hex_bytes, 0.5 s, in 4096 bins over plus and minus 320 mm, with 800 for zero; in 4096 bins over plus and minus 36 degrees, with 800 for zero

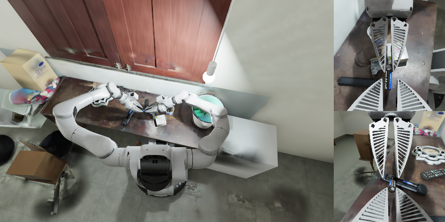R -146 1240 694, -86 51 -6, -7 0 100, 13. L -195 1218 689, 50 86 3, 7 0 -100, 25. Camera 1403, 1 87 49, 100 -1 0

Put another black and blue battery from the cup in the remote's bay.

800800800800800800ECD801801800800800800C73
